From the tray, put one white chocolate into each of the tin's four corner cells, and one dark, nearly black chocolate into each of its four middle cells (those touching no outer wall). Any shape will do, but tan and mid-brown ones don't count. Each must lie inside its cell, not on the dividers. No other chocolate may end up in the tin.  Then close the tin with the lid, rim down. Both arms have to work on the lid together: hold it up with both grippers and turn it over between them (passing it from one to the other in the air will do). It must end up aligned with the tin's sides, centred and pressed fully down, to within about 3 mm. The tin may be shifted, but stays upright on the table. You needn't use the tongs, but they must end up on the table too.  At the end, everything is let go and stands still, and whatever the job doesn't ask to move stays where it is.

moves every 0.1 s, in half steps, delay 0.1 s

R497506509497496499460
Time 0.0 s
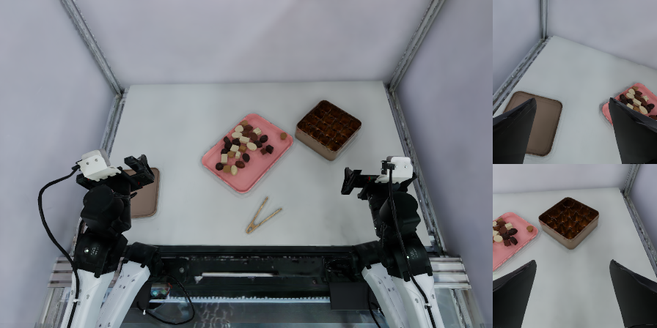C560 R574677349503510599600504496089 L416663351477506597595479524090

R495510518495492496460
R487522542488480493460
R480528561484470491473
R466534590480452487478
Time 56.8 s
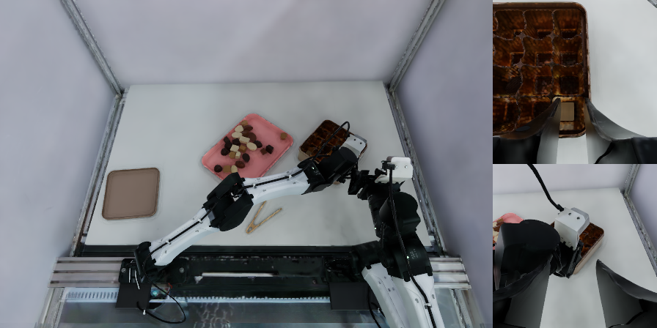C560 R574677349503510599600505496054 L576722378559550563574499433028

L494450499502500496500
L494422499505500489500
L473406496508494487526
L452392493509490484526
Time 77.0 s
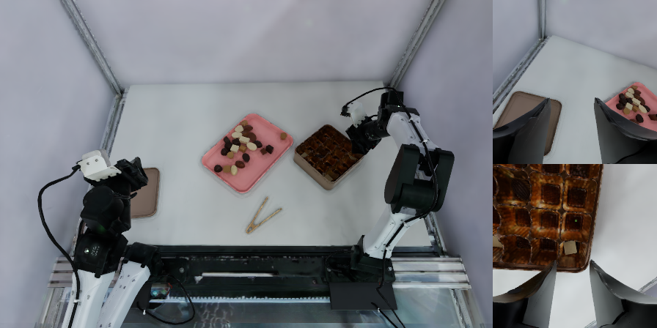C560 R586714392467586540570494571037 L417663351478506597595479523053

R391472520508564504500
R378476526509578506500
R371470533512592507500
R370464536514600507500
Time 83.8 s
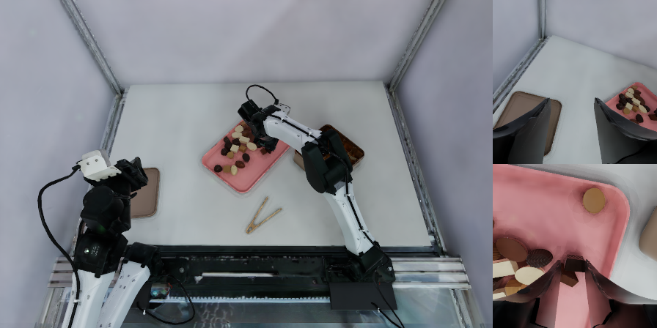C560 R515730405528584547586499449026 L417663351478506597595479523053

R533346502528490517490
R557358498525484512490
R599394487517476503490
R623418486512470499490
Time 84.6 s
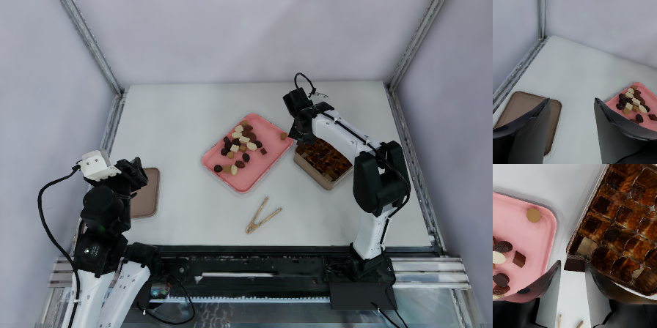C560 R544709396520582553592504460026 L417663351478506597595479523053

R612472488514450493490
R600482491514452493490
R577486500517456493490
R558486505518460495490
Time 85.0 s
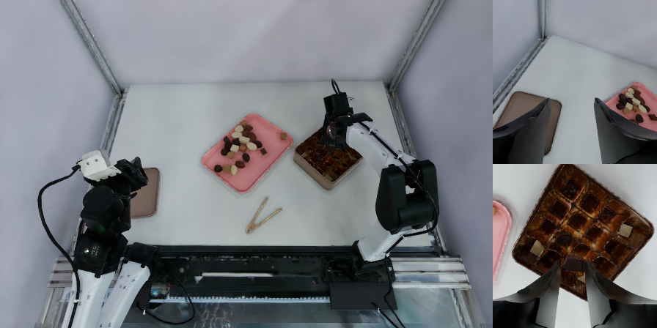C560 R565710391514583554597501474026 L417663351478506597595479523053

R537480512519466497490
R524474515519472497490
R509470518521478498490
R501466519519484499490
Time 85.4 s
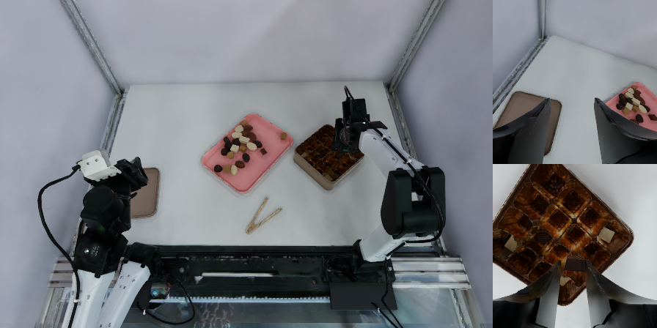C560 R573713389509583555599500485026 L417663351478506597595479523053

R496466519519488499490
R499464520519490499490
R499464520519492499490
R499464520519492499490
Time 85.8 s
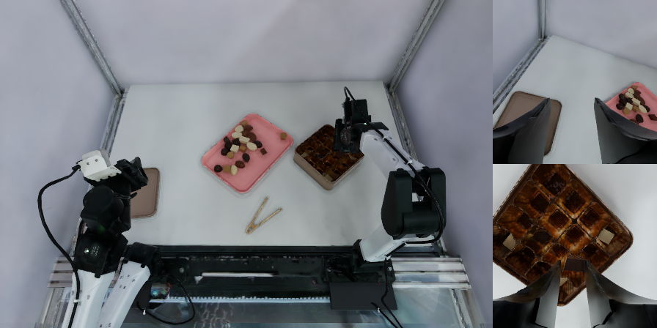C560 R573713389507583556599500488026 L417663351478506597595479523053

R499468517517494501490
R501480512512496499490
R500494507
R500504500
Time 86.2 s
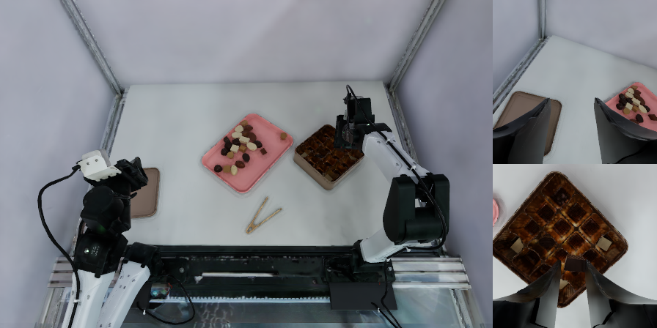C560 R573708391505578563600501491026 L417663351478506597595479523053

R499506498
R501508497
R501506497
R501506497
R499506498
R499506498
R499506498
R499506498
R499504498
R499504498
R499504498
R499504498
R499504498
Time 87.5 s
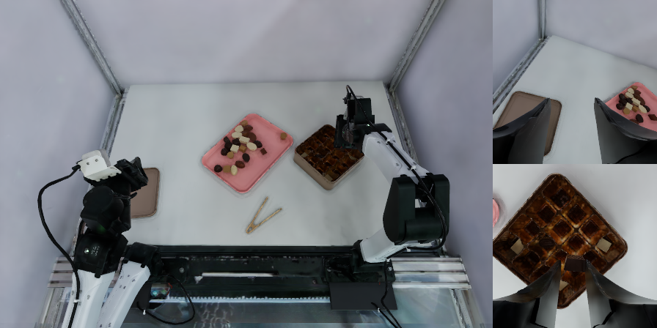C560 R573708391505578563600500491026 L417663351478506597595479523053

hold
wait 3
R504508502
R503518505
R503534512
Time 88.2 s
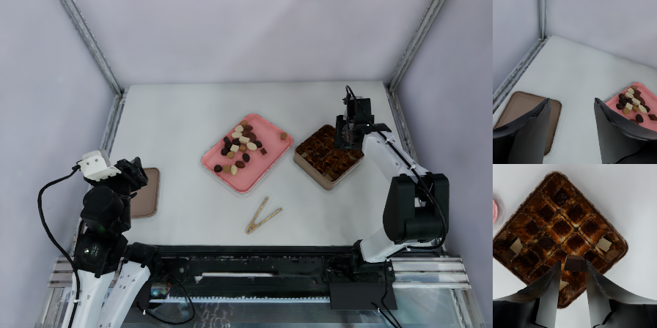C560 R573709391505578562600500491026 L417663351478506597595479523053

R502548518
R503546522
R503536522508500502490
R503524522510500501490
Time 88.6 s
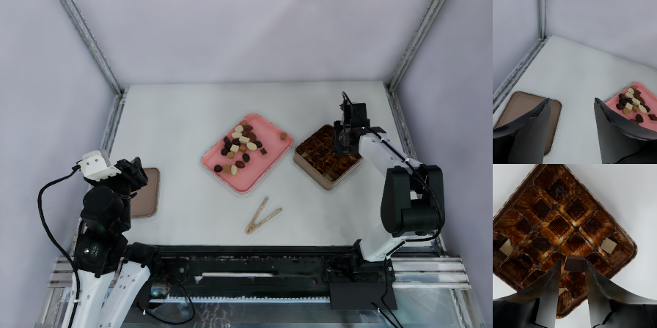C560 R573717391505581558600500491026 L417663351478506597595479523053

R502518521511500502490
R503520519510500501490
R503526515508500502490
R503532508
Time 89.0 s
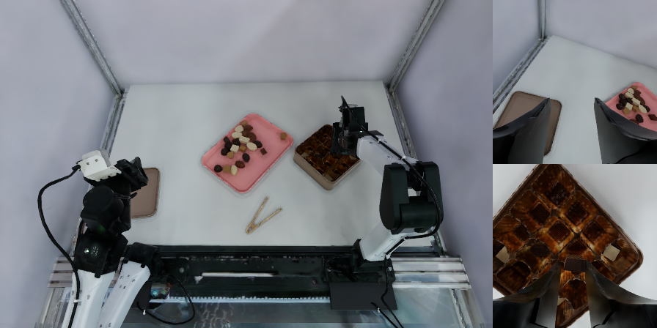C560 R573721392505579561600500491026 L417663351478506597595479523053

R503528508
R503510512508500502490
R502500513508500502490
R502496513507500503490
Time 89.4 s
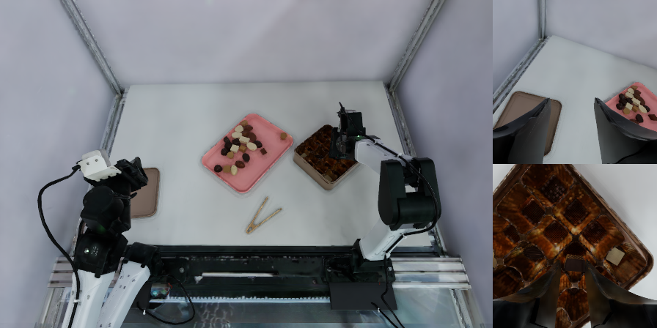C560 R573725392505580560600500491026 L417663351478506597595479523053

R502494513506500501490
R502494511
R502494511
R502492511506500501514
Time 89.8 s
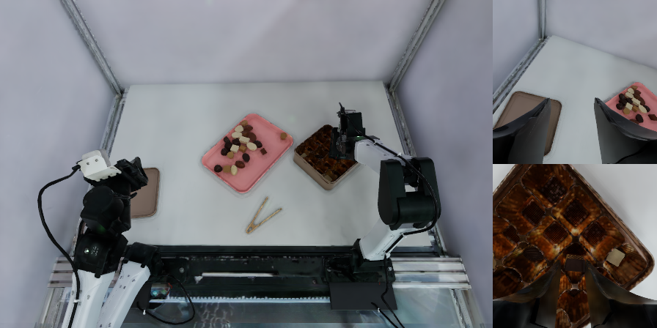C560 R573726392505580560600500491026 L417663351478506597595479523053

R501494509506500501505
R499496506
R498498504
hold
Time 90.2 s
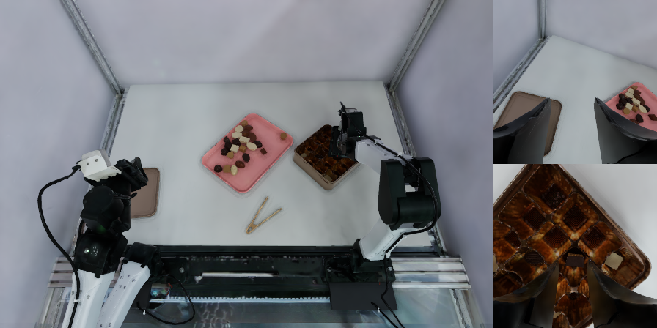C560 R573725393505578562600500491031 L417663351478506597595479523053

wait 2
R499490498503500501500
R500478500506500501500
R499450503513500501500
R499422506522500500500
R483410507523498502508
R467412505520498501508
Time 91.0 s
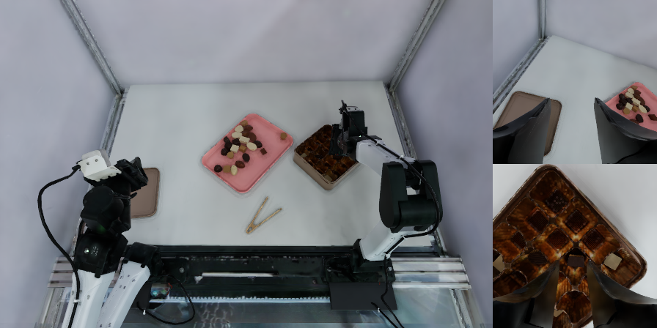C560 R573720394505575566600501491031 L417663351478506597595479523053

R431444500507496500506
R400466497494494499500
R367474499487494499500
R357480501483498497500
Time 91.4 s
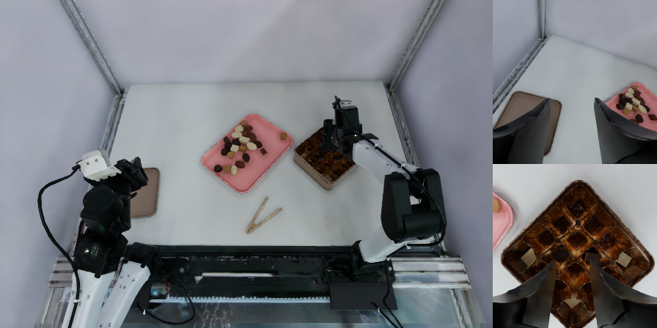C560 R562713395500572570600503497038 L417663351478506597595479523053

R354494496478500496500
R355502488474502493500
R357502484474502493500
R360500485474504493500
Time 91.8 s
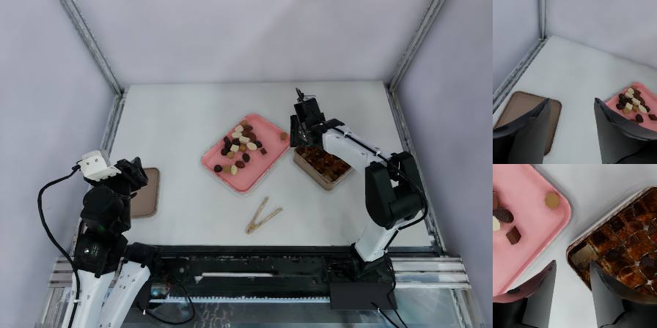C560 R536712396495578563600503504038 L417663351478506597595479523053

R361502482475502491500
R364502480475502491500
R379504477473502489500
R394504474475502488500
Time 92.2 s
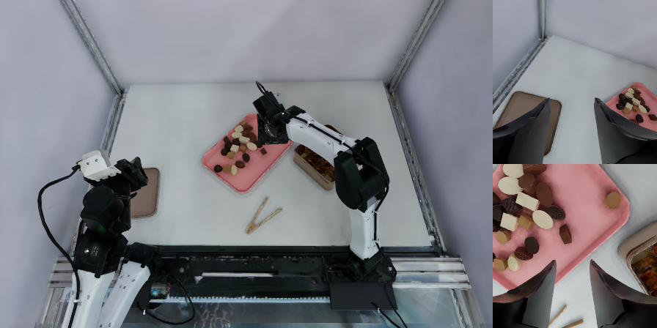C560 R511712397492584554600504508038 L417663351478506597595479523053

R419502475478502488500
R438502472482502488500
R461502470484502487500
R476500471488502489500
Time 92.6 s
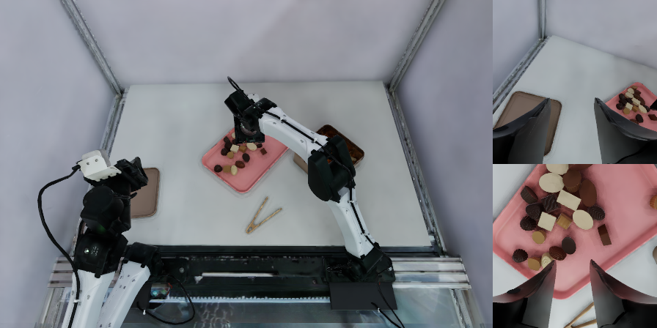C560 R494713397492588547600504509038 L417663351478506597595479523053

R492498474491502489500
R503496476493502490500
R507492481494502492500
R503492486497502492500
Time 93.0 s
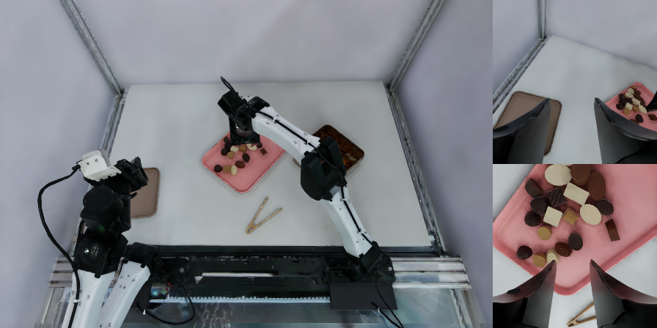C560 R492714396494590544600502509038 L417663351478506597595479523053

R501494487498502494500
R501496487498502494500
R502496489
R503496493
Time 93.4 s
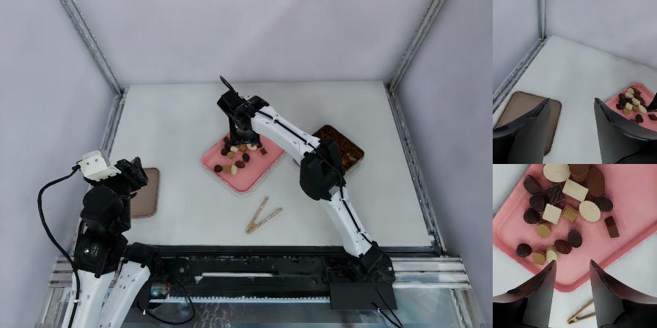C560 R492714394496590543600501508038 L417663351478506597595479523053

R503496498
R504500502
R502500503
hold
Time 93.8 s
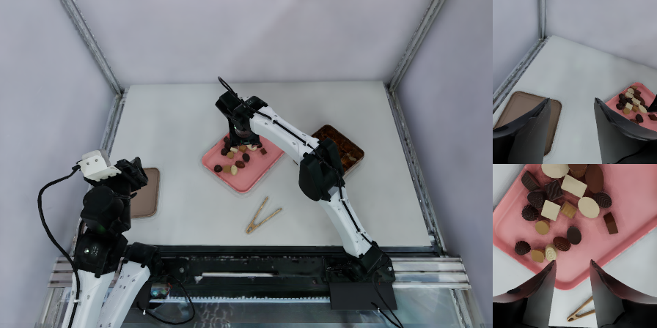C560 R492713394497590543600499508038 L417663351478506597595479523053

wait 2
R498510504
R498522504
R497550507
R496576508
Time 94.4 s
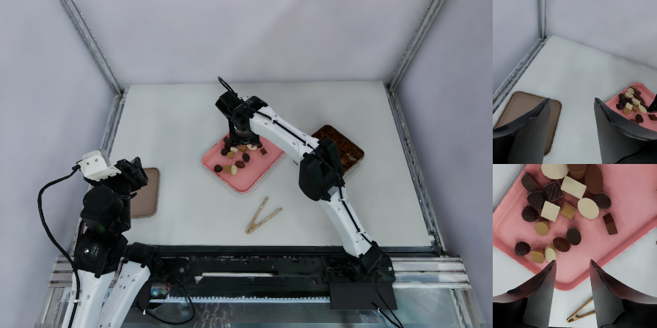C560 R492714394497590543600499508038 L417663351478506597595479523053

R497588507
R495578511
R493564514
R494554513
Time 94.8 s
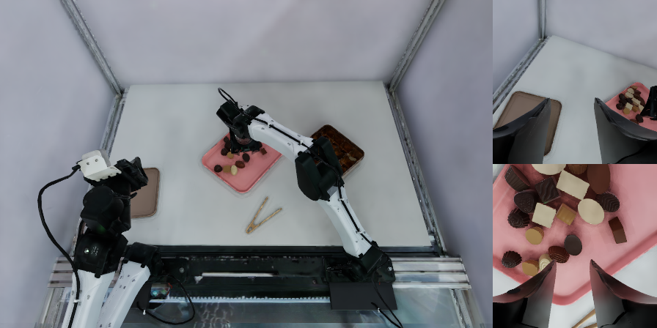C560 R492725394499591542600498508038 L417663351478506597595479523053

R496550512
R501550512
R501550509
R503548508
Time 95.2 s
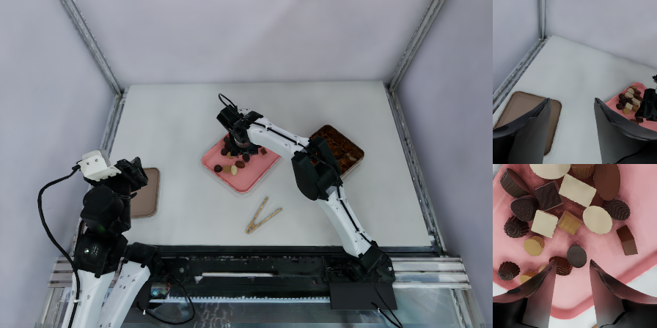C560 R491730395498590543600499508038 L417663351478506597595479523053

R505536504
R507526503
R506518501
R506516501
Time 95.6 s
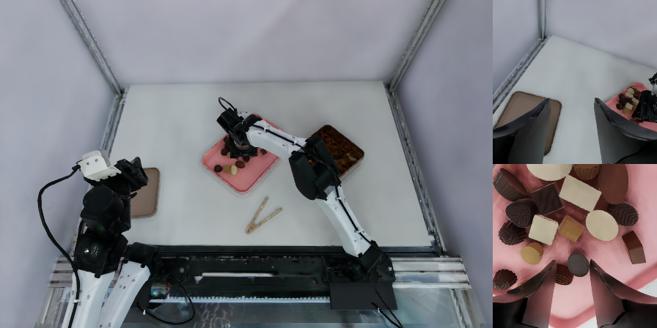C560 R491734396497590544600499508038 L417663351478506597595479523053

R507516500
R508514497
R506508498
R503502501
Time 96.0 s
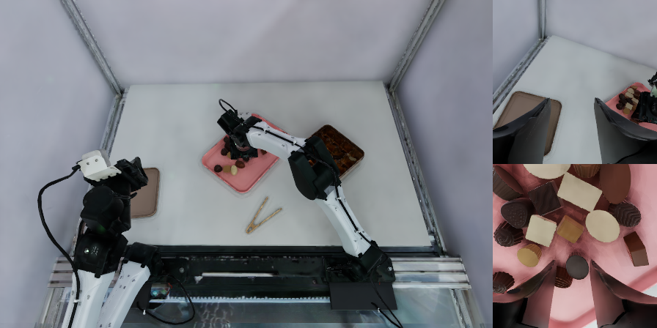C560 R491735395498590543600499508038 L417663351478506597595479523053

R502498503
R502496503
hold
hold
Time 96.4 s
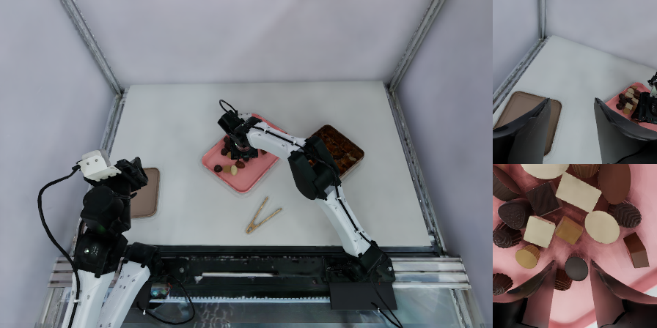C560 R491736395498590543600499507038 L417663351478506597595479523053

hold
hold
R498498497
R498498497
R498498497
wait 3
R499498498500498500462
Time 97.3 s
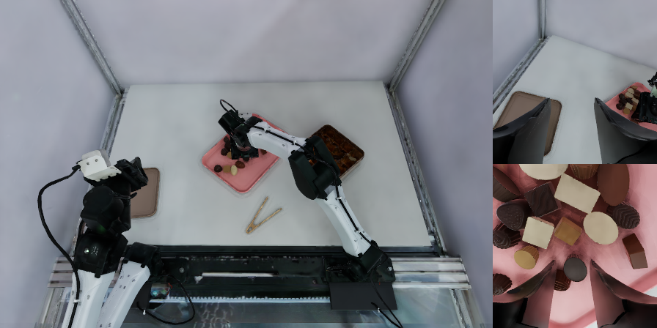C560 R491736396497590543600499508038 L417663351478506597595479523053

R499498498500498500462
R500498500500498500475
R500498500500500500475
R500498500500500500475
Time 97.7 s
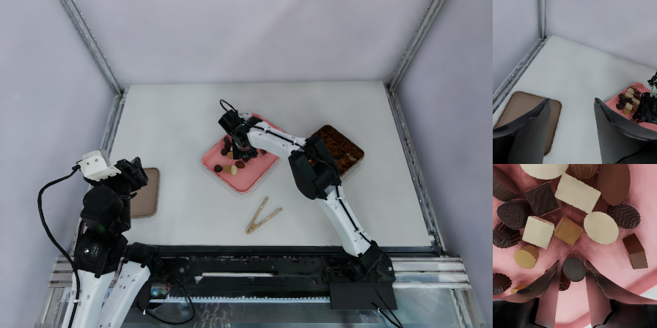C560 R491736396497590543600499508026 L417663351478506597595479523053

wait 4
R498484501504500502490
R497472502505500504490
R494438506511500509490
R494404509516500513490
R512380514518502517490
R529364519522506519490
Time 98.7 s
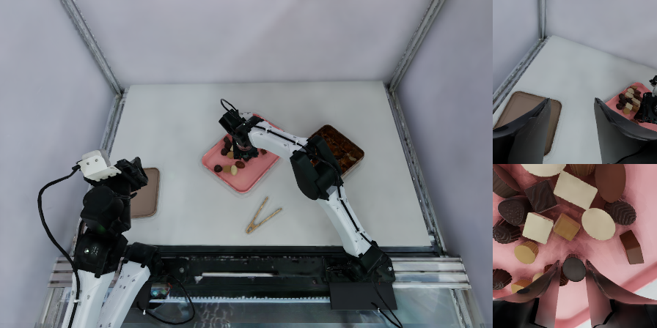C560 R492732395496590544600500508026 L417663351478506597595479523053

R577384519518510512490
R616412519513514506490
R646438518508518502490
R658450518507518500490
